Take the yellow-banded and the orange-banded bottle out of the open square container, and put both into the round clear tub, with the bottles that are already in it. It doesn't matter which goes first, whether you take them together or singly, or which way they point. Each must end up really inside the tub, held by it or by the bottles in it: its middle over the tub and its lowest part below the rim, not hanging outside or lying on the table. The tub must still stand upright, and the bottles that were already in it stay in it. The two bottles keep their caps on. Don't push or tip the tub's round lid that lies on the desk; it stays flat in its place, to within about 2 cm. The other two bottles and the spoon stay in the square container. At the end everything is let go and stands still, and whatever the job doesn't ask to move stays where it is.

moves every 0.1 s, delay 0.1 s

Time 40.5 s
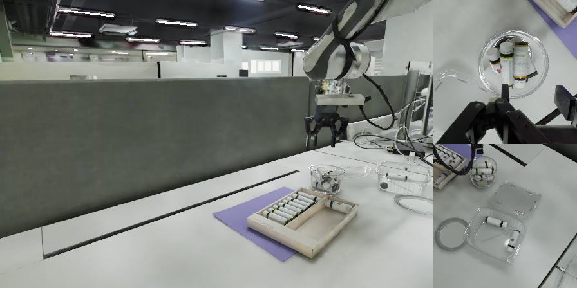C513 R590552461500600500401500512060e610442351

R501497501500500499523
R501502500500500499515
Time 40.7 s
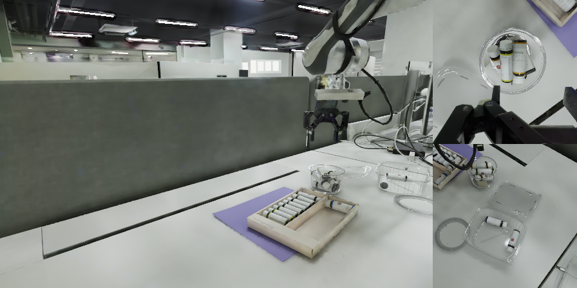C513 R590551461500600499401500512078e610442351

R501501501501500499506
hold
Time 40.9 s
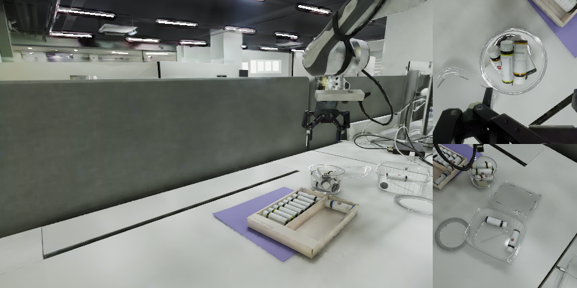C513 R590551462501600500401501512083e610442351

hold
hold
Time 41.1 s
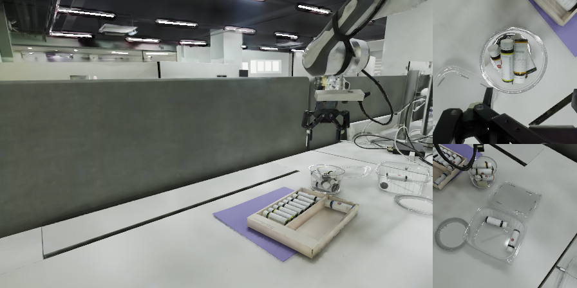C513 R590551462501600500401501512083e610442351

hold
hold
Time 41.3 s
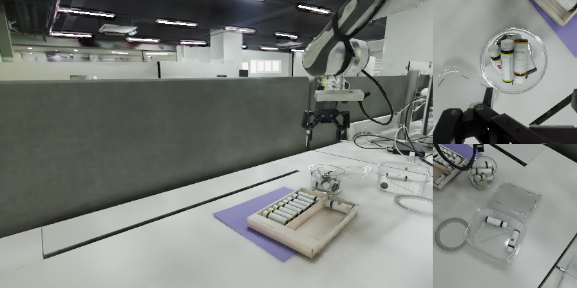C513 R590551462501600500401501512083e609442351

hold
hold
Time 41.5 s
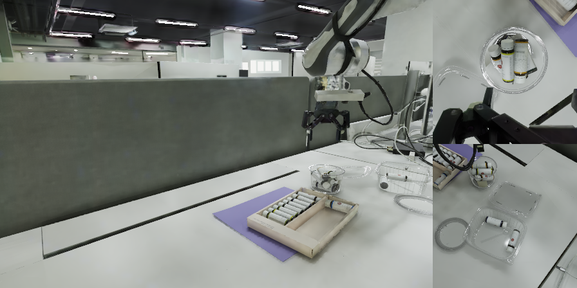C513 R590551462501600500401501512083e609442351

hold
hold
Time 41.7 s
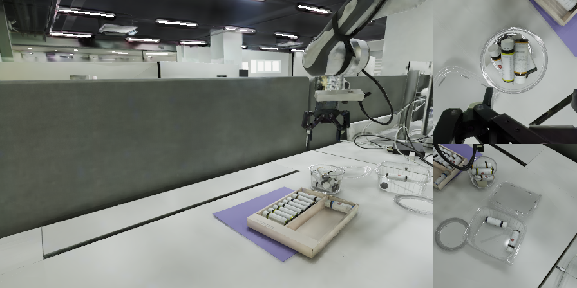C513 R590551462501600500401501512083e609442350

hold
hold
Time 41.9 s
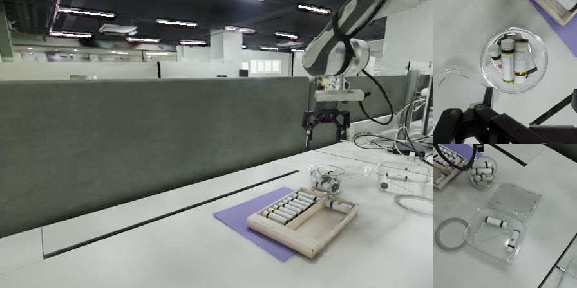C513 R590551462501600500401501512083e609442350

hold
hold
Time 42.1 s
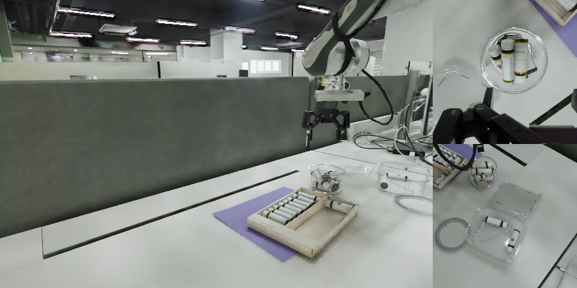C513 R590551462501600500401501512083e609442350

hold
hold
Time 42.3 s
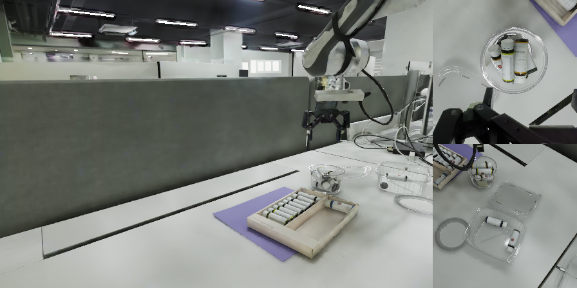C513 R590551462501600500401501512083e609442350

done
